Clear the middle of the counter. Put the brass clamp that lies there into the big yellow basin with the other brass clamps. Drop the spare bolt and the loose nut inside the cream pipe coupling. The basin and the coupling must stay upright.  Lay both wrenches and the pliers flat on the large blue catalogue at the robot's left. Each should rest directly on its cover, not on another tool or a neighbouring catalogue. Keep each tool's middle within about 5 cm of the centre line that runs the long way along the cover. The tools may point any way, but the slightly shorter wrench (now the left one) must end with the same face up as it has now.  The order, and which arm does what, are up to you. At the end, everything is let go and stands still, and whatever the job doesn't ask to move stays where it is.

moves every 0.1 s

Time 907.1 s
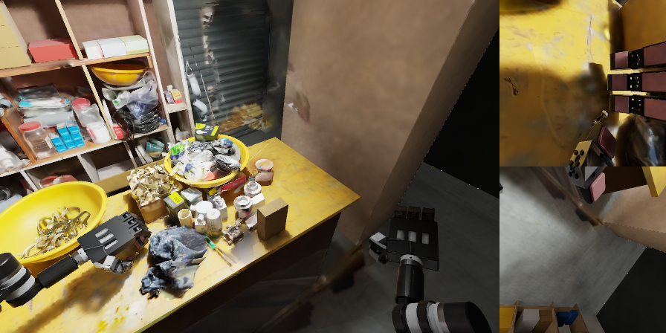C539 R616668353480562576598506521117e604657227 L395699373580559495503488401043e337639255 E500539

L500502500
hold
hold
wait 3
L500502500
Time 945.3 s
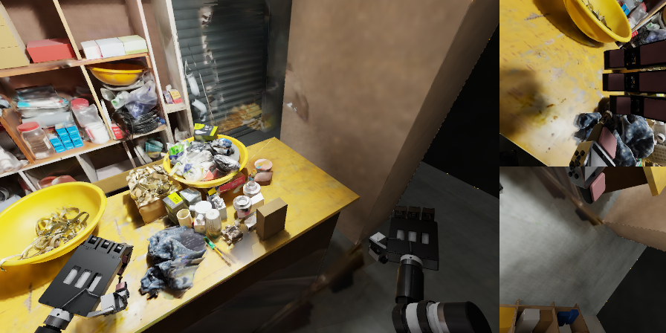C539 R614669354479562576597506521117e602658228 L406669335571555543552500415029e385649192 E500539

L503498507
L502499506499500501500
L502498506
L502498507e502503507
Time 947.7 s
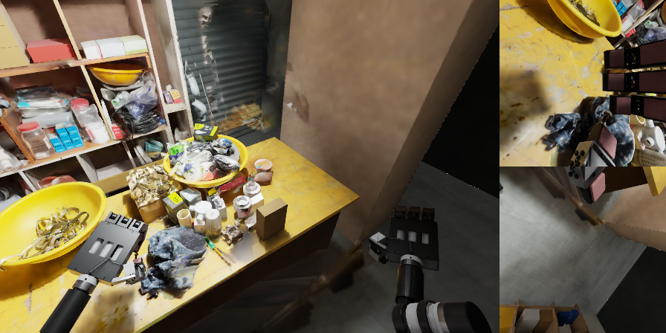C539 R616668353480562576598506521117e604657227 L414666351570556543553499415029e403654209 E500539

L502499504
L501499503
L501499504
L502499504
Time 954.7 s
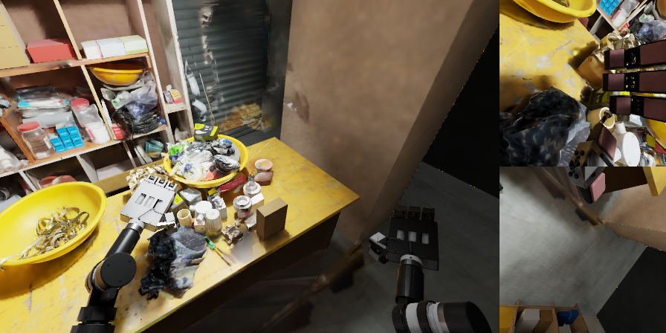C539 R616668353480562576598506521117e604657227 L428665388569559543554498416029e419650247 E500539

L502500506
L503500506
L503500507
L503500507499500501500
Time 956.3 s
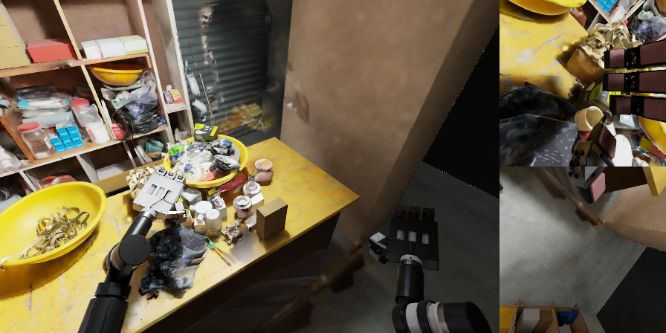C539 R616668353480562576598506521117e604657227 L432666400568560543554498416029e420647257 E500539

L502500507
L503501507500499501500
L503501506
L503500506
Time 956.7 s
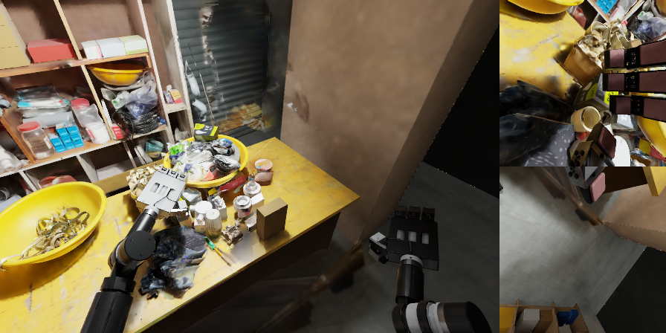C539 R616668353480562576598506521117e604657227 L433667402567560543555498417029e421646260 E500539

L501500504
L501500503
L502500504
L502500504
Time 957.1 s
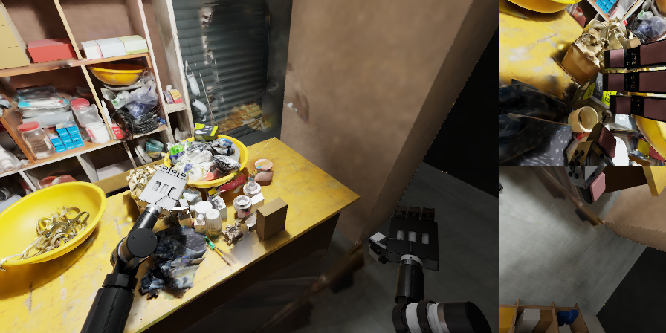C539 R616668353480562576598506521117e604657227 L433667404567560543555498417029e421646261 E500539

L502500504
L501500504
L501500503
L501500503
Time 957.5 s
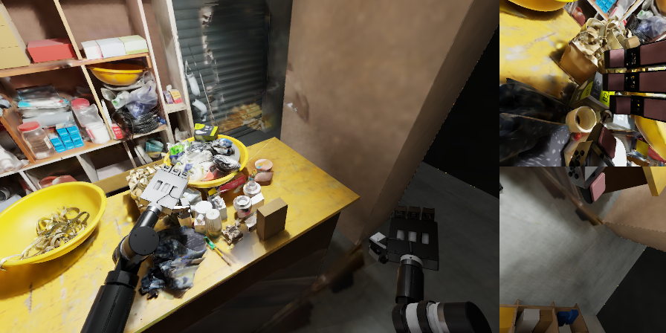C539 R616668353480562576598506521117e604657227 L434667405567560543555498417029e420645263 E500539

L501500503
L501500502
L501500502
L501500503
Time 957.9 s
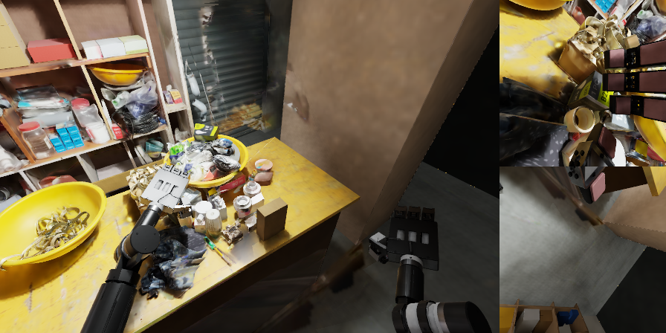C539 R616668353480562576598506521117e604657227 L434668407567560543555498417029e420645264 E500539

L501499502
L501499502
L501500502
L501500502
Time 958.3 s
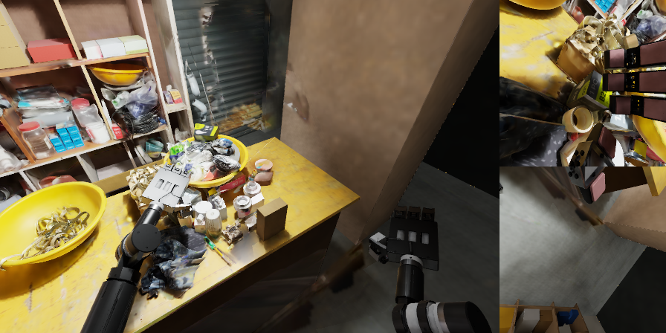C539 R616668353480562576598506521117e604657227 L435668407567560543555498417029e420644265 E500539

L501500502
L501500502
L501500502
L501500503
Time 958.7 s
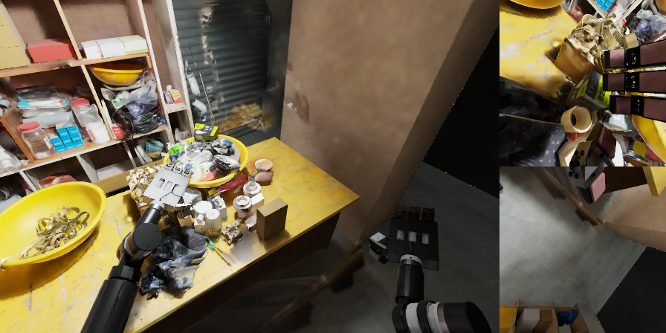C539 R616668353480562576598506521117e604657227 L435668408567560543555498417029e420644266 E500539

hold
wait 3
L499500500
L499501501
L499501501
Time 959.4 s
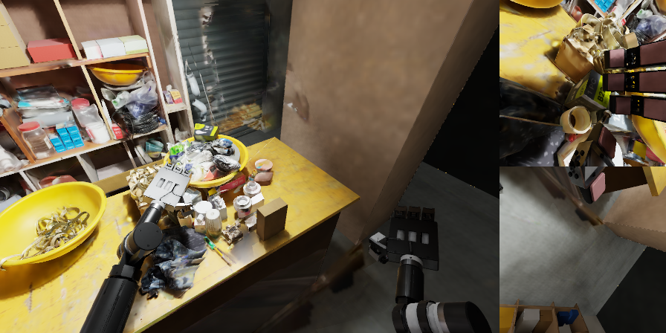C539 R616668353480562576598506521117e604657227 L435668409567560543555498417029e419644266 E500539

L498501501
L498501501
L499501501
hold
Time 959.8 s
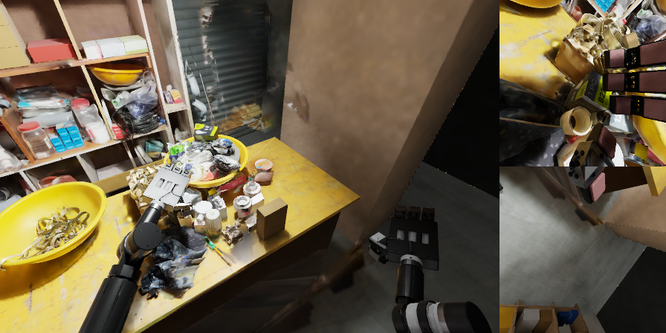C539 R616668353480562576598506521117e604657227 L434669409567560543555498417029e418644267 E500539

hold
hold
hold
L500499500499500500521e504497501
L500499500499500500521e504497501
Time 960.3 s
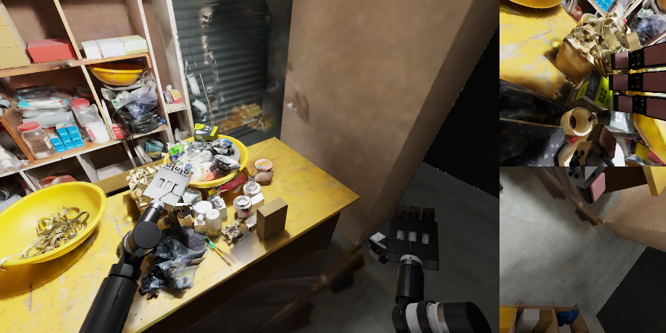C539 R616668353480562576598506521117e604657227 L434669409567561543555498417047e419644267 E500539

L500499501500500500505
hold
hold
hold
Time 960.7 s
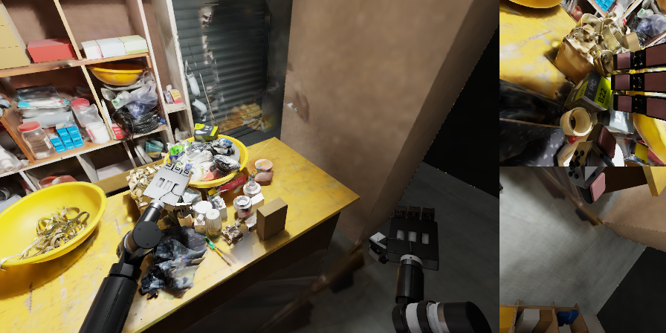C539 R616668353480562576598506521117e604657227 L434669409567561543555498417049e419644267 E500539

hold
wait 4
L500494500
L500488500
L501486500
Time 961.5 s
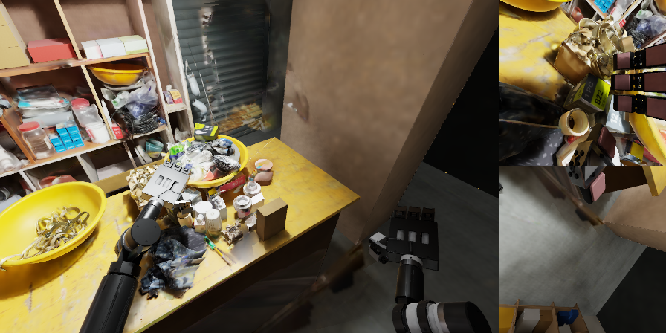C539 R616668353480562576598506521117e604657227 L434665409567561543555498417049e421643267 E500539

L501486500
L500487500
L500487501499500499500
L501486502498500498500
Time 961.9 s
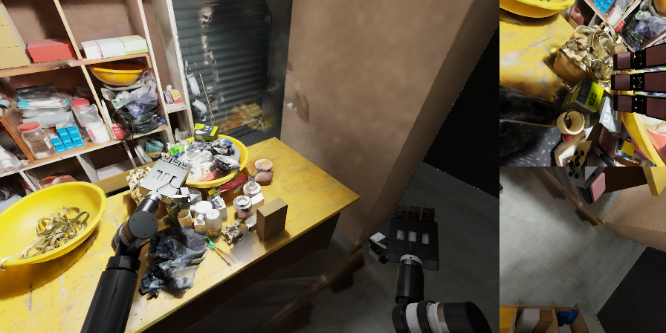C539 R616668353480562576598506521117e604657227 L434660410568561542555496416049e426640268 E500539

L501486503498500498500
L501486503498500499500
L501486503498499499500
L501488502498499498500
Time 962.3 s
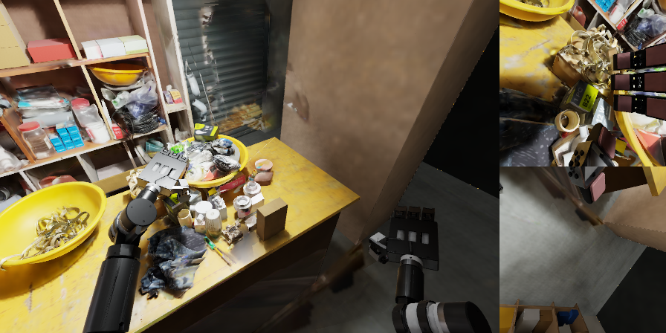C539 R616668353480562576598506521117e604657227 L434654411569561540555493417049e432634271 E500539

L502488503498500498500
L501487504497500498500
L501486504497500498500
L502486505497500498500
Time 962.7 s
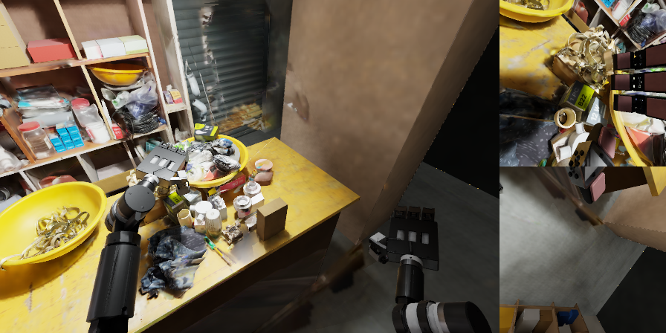C539 R616668353480562576598506521117e604657227 L435649412570560537555487418049e436629275 E500539

L502486505497500497500
L502486504497500497500
L500492502
L500495500
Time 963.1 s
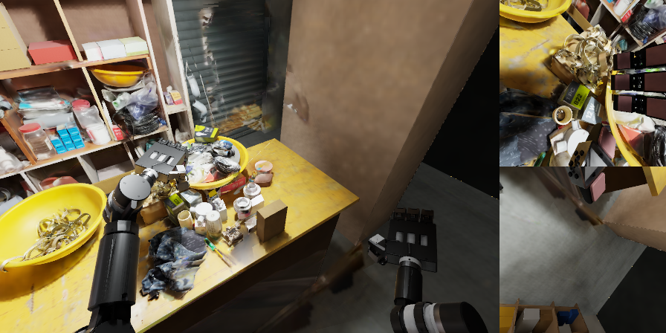C539 R615671353480562576598506521117e603658226 L434648413572559536554483418049e437626278 E500539

hold
R500503500
R500503500
hold
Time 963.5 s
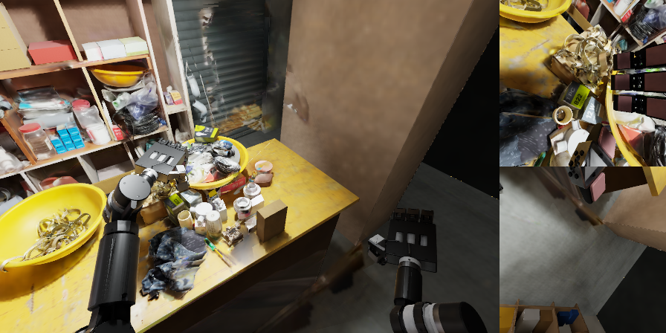C539 R615672353480562576598506521117e603658226 L434648413572559535554483418049e437626278 E500539

hold
hold
hold
L498500494500500500539
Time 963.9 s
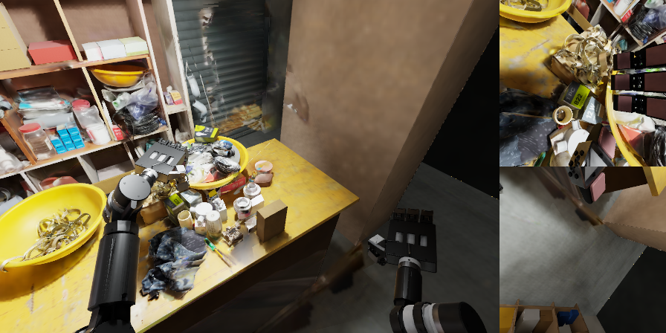C539 R615672353480562576598506521117e603658226 L434648413573559535554483418063e437626277 E500539

L497500488500500500539
L497500487500500500511
L496501487
L496501487
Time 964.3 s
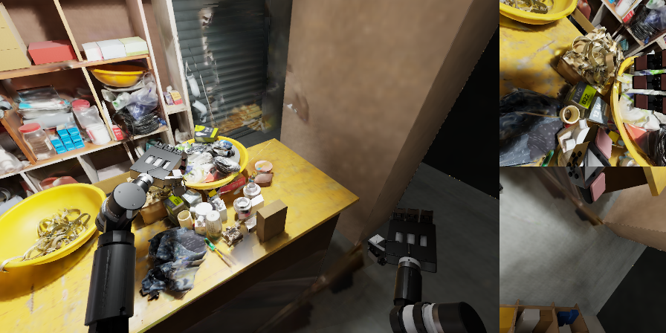C539 R615672353480562576598506521117e603658226 L433649407573559536554483418088e437630273 E500539

L497500487
L497500487
L497501490
L497501490
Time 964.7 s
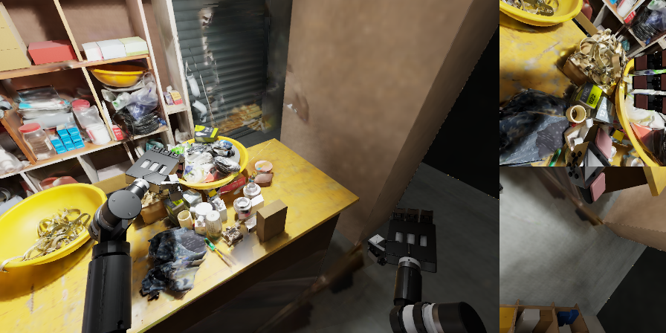C539 R615672353480562576598506521117e603658226 L431649402573559536554483418088e438632268 E500539

L497500488500499501500
L497500487
L497501487
L497501487
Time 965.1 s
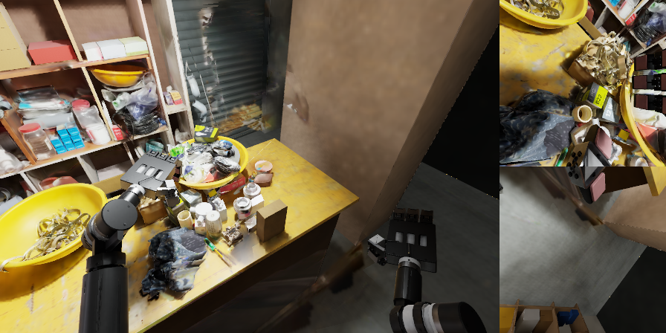C539 R615672353480562576598506521117e603658226 L430649396572559536555484418088e438635264 E500539

L497500487
L497500487
L498500490
L498500490
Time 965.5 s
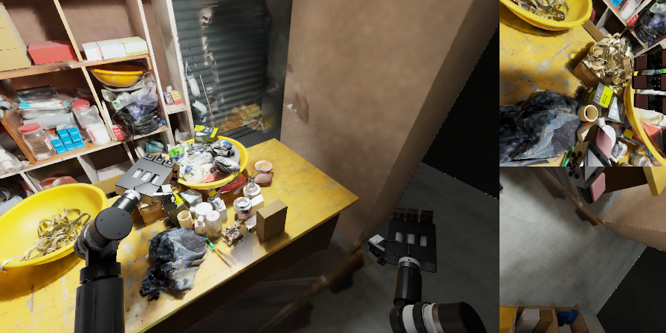C539 R615672353480562576598506521117e603658226 L429649391572559536555484418088e438637259 E500539

L497500488
L496501487
L496500487
L497500487e493509487
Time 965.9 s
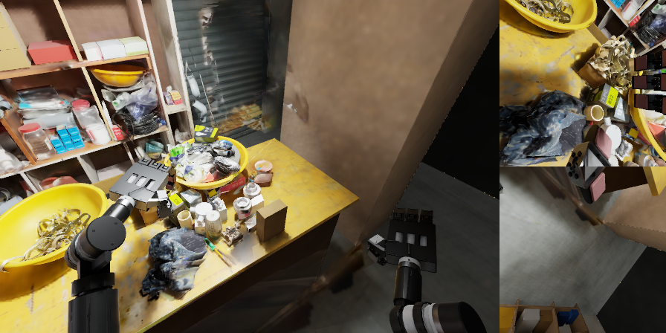C539 R615672353480562576598506521117e603658226 L427649385572559536555484418088e438638255 E500539

L497501487501500500500e492510487
L496501487
L497501490
L498500490
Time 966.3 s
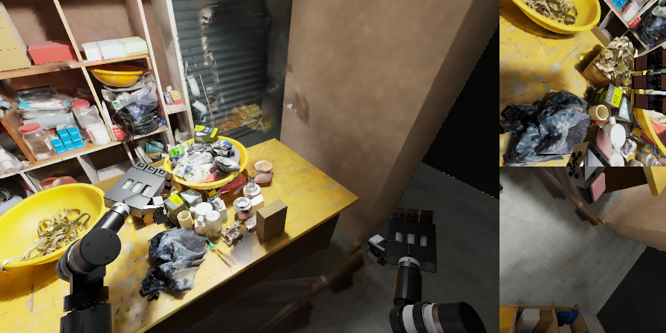C539 R615672353480562576598506521117e603658226 L426649380572559537555484418088e436641250 E500539

L497500488
L497501487e493507488
L497501487e492508488
L496501487500499501500
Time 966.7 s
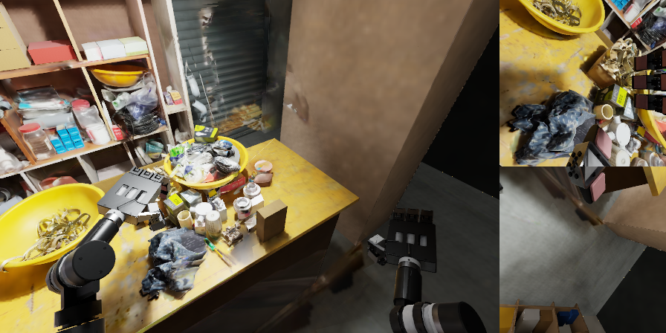C539 R615672353480562576598506521117e603658226 L424650374571559537555484418088e434644245 E500539

L496500488
L497500487
L498500490
L498501490e493505490
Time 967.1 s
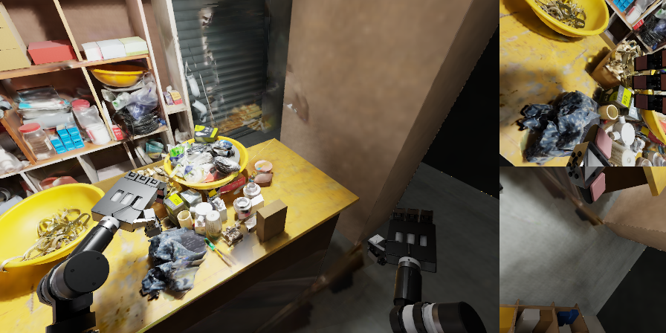C539 R615672353480562576598506521117e603658226 L423650369571559537556484418088e435644240 E500539

L497500488e492506488
L496501487
L496501487500500501500
L496500487
